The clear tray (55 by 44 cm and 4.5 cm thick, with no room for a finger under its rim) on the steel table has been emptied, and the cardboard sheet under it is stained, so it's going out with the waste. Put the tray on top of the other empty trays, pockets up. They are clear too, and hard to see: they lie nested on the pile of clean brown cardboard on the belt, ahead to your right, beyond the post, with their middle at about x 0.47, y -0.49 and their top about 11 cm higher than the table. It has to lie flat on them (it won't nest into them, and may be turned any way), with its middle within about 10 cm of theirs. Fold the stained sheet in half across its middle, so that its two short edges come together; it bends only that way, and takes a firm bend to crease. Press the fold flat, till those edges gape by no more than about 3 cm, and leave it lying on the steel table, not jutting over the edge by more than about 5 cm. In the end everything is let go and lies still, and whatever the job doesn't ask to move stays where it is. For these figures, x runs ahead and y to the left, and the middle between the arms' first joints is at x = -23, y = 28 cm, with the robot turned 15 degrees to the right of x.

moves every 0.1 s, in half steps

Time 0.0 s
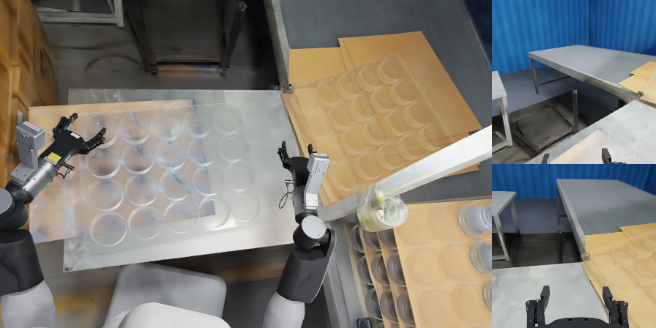C566 R582704343503526596600498497070e571731212 L446702343543525587590501456071e430730218

R489508492
R478516485497498499500
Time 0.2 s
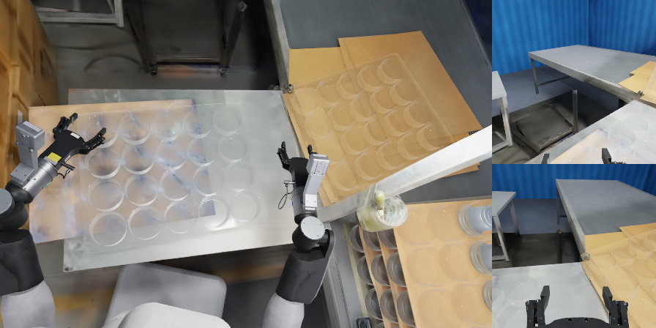C566 R581705342503527596600498497070e570731211 L446702343543525587590501456070e430730218

R457530476494494501495
R447536468493494499495
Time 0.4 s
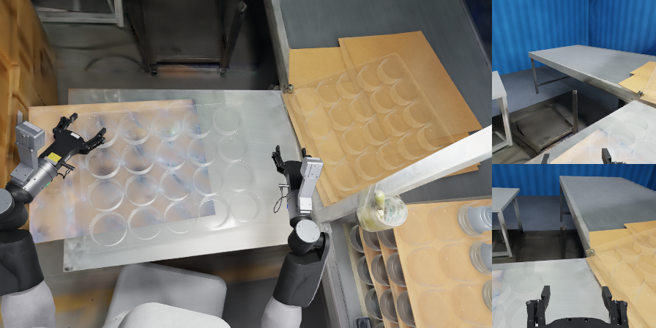C566 R576708339501528596600498499068e569732208 L446702343543525587590501456070e430730218

R450536468493494499500
R447538468494494501494
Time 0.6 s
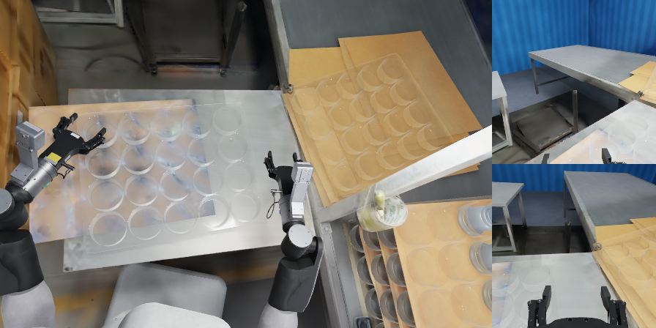C566 R571711336500531595600498501065e567732204 L446702343543525587590501456070e430730218

R446540466494494501495
R441542464491494500500e496500456
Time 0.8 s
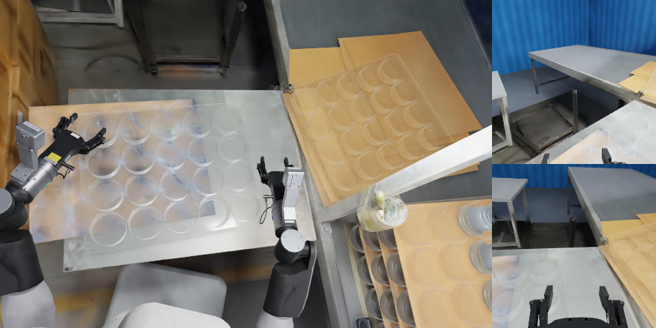C566 R566715333498533594600498503062e566733200 L446702343543525587590501456070e430730218

R464526477496496500500e505498472
R461526476496494500494
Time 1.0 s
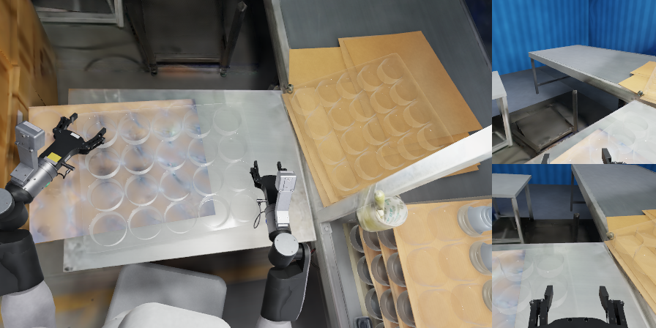C566 R562717331496534594600498505061e566733197 L446702343543525587590501456070e430730218

R453534469493494499494
R443542463493494499500
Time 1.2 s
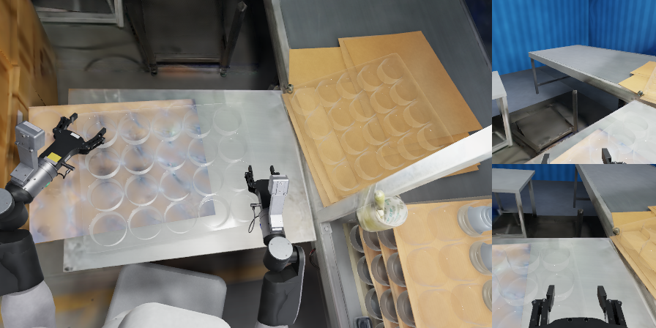C566 R558721328495536593600498506056e565732194 L446702343543525587590501456070e430730218

R461528476496496500500
R461528476494496501495
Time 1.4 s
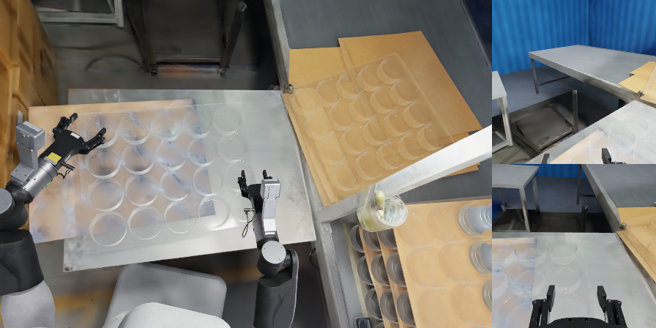C566 R554724325494538592600498508055e564732191 L446702343543525587590501456070e430730218

R454530471493496499495e502496471
R440540463491492500500e503494464
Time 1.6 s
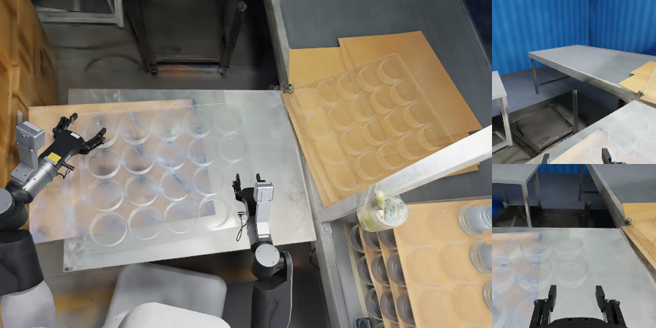C566 R549727322492540591600498509052e564732189 L446702343543525587590501456070e430730218

R460528474496494500500
R463528475496496500495
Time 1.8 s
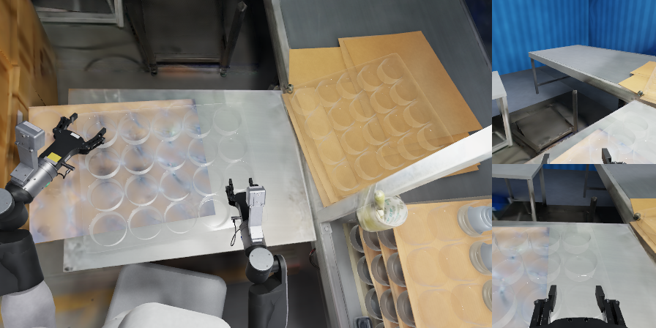C566 R545729320491541591599498511051e564731186 L446702343543525587590501456070e430730218

R456532470495496498495
R441538464494492501500
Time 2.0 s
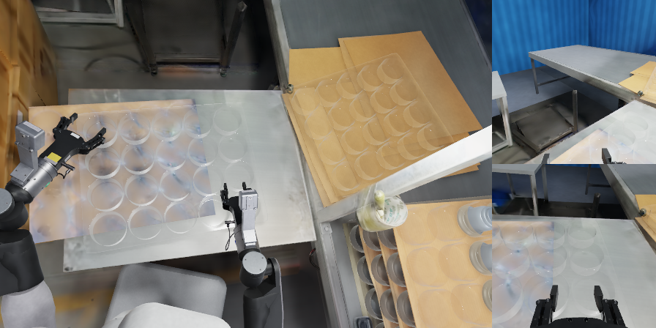C566 R541733317489543590599498513047e563731183 L446702343543525587590501456070e430730218

R461526476495494503500
R463528475494496501494
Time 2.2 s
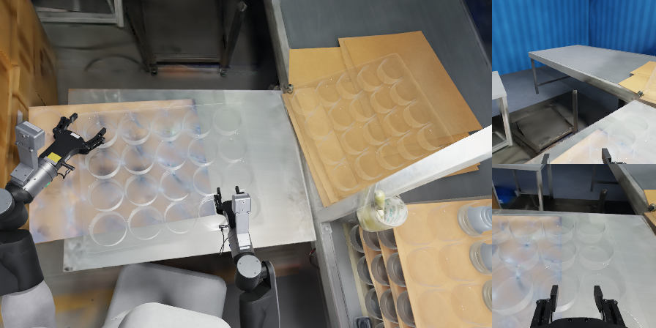C566 R537735315487545589599499515046e563730181 L446702343543525587590501456070e430730218

R453532469493496499494e504494482
R440540463493494499500e503492477
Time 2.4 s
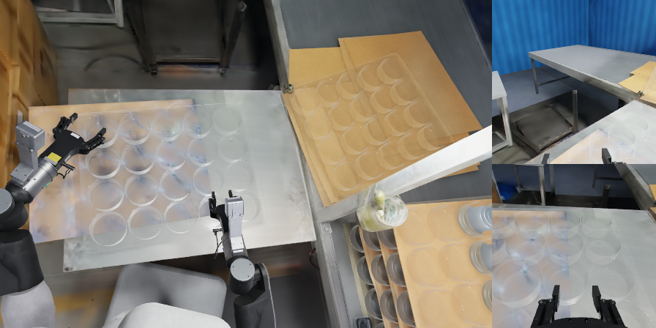C566 R532738312486546588599499516042e562730179 L446702343543525587590501456070e430730218

R461528476496494500500
R464534477494494501500
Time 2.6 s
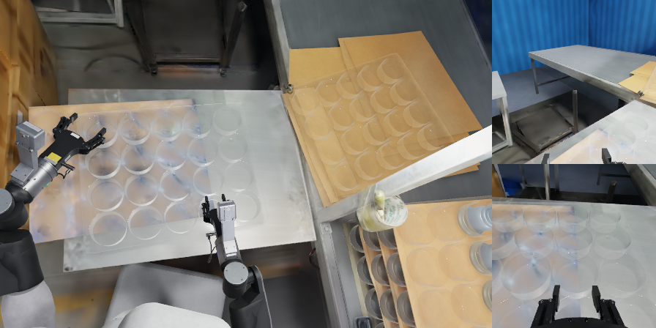C566 R528741309485548587598499518042e562729178 L446702343543525587590501456070e430730218

R460538474495496498500
R455542473493496499500
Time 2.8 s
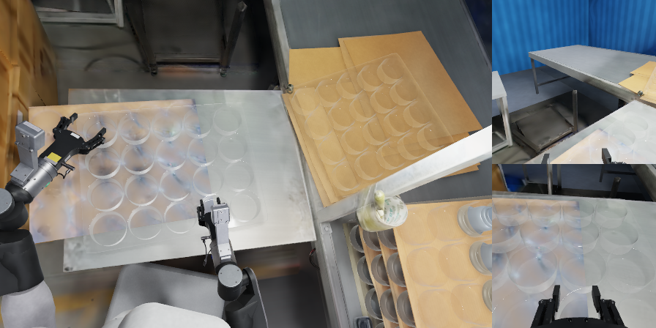C566 R526744308484549586598499519042e562729177 L446702343543525587590501456070e430730218

R467528482496496500500
R481526490498498501495
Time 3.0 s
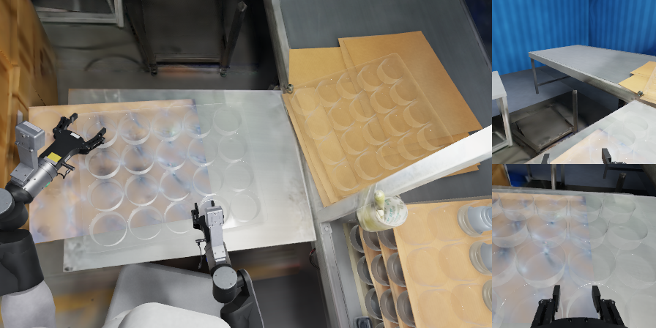C566 R522747306483550585598500520041e561729175 L446702343543525587590501456070e430730218

R487530493498498501495
R489534492e512500500
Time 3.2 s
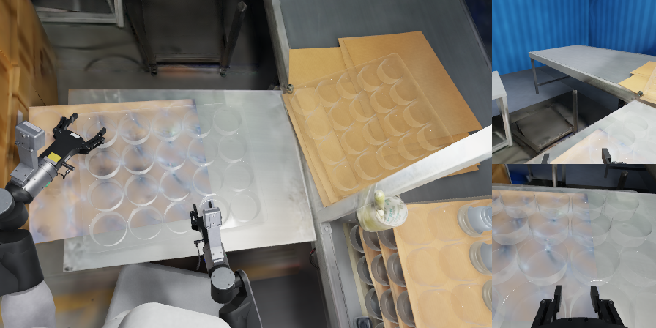C566 R520750305482550584598500520038e562728175 L446702343543525587590501456070e430730218

R490526494e513500502
R492522498
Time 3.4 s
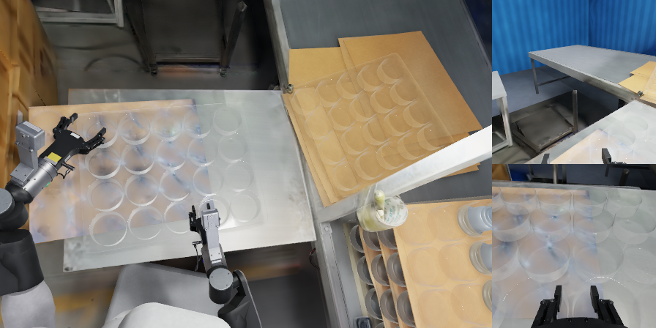C566 R520752305482551584598500521037e563728175 L446702343543525587590501456070e430730218

R495516498
R497514499
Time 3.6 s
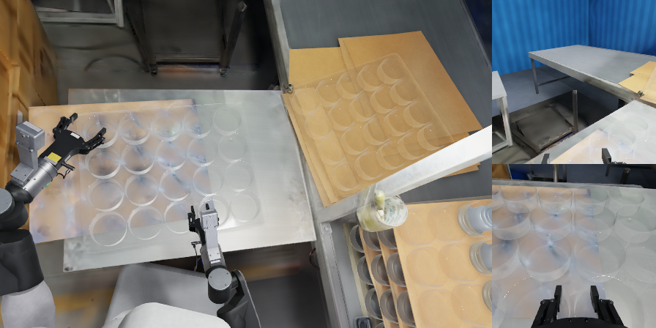C566 R519754305482551584598500521037e563728175 L446702343543525587590501456070e430730218

R498514501
R498518501
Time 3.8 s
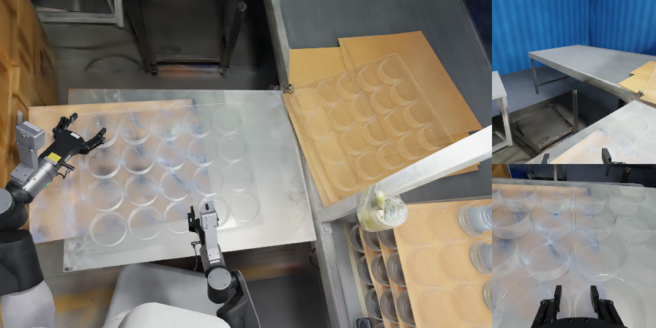C566 R519755305482551584598500521037e563728175 L446702343543525587590501456070e430730218

R498516501
R498510501
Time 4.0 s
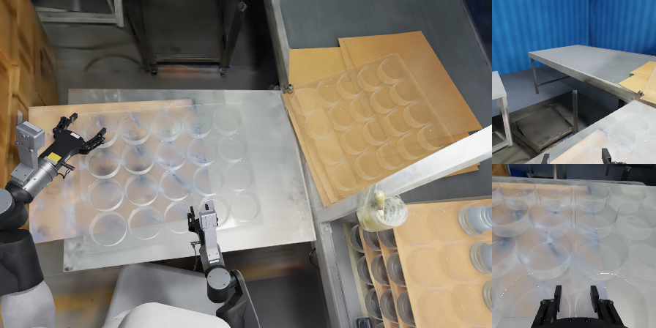C566 R519756305482551584598500521037e563728175 L446702343543525587590501456070e430730218

hold
hold
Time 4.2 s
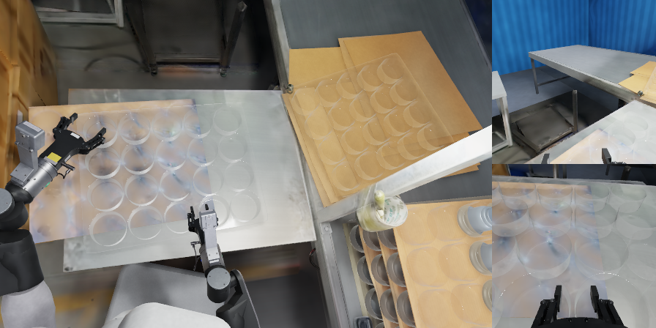C566 R519756305482551584598500521037e563728175 L446702343543525587590501456070e430730218

hold
R496504500
R492508502
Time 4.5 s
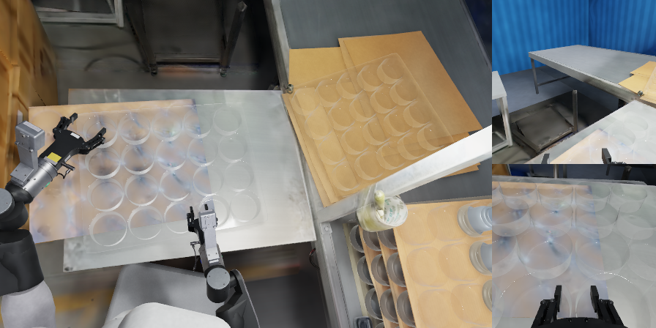C566 R519757305482551584598500521037e563729175 L446702343543525587590501456070e430730218

R492508502
R492506502500500500495
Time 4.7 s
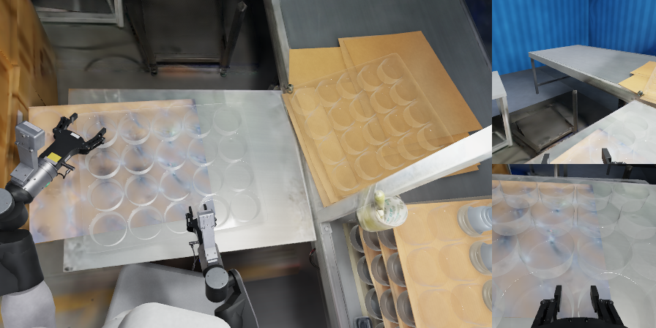C566 R518758305482551584598500521037e562729176 L446702343543525587590501456070e430730218

R490508503500502500495
R491510505
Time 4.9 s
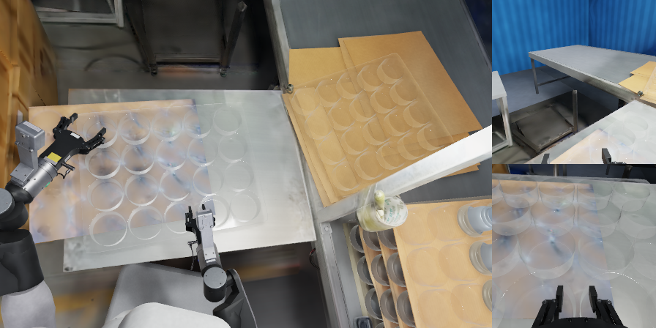C566 R517759305482551584598500521033e562729176 L446702343543525587590501456070e430730218

R492512502e505502509
R498512501e511502508
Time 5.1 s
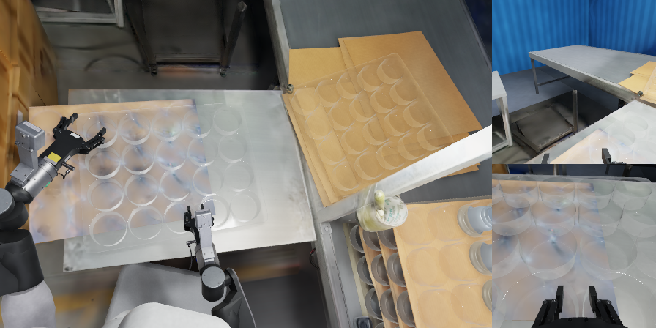C566 R516760306483551584598500520033e562729177 L446702343543525587590501456070e430730218

R500512500
R500514500
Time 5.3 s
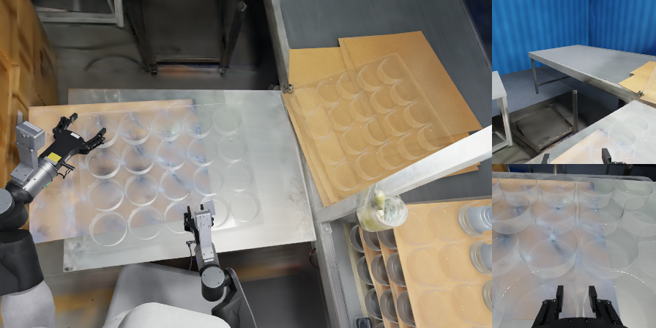C566 R516761306483551584598500520033e562729177 L446702343543525587590501456070e430730218

R500516500
R500514500
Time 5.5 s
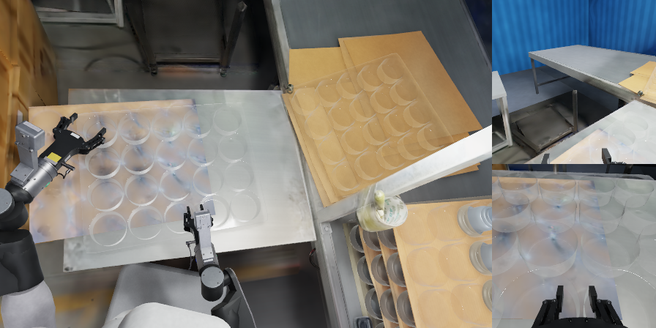C566 R516762306483551584598500520033e562729177 L446702343543525587590501456070e430730218

R500514500
R500514500
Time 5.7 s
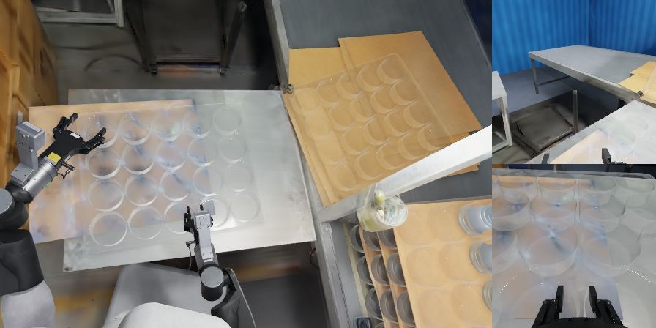C566 R516763306483551584598500520033e562729177 L446702343543525587590501456070e430730218

R502514499
R502514499
